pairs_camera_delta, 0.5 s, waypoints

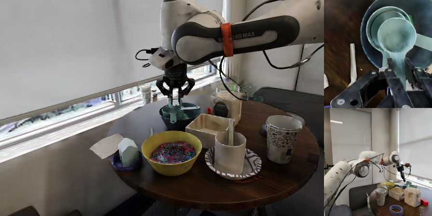R 49 -28 762, 3 76 65, 100 -2 -3, 22. Camera 401, -7 -92 -38

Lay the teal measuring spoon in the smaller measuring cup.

position x=-5 y=-14 z=+2 rotation rx=-0.2 ry=-1.9 rz=+0.9 grip=-22
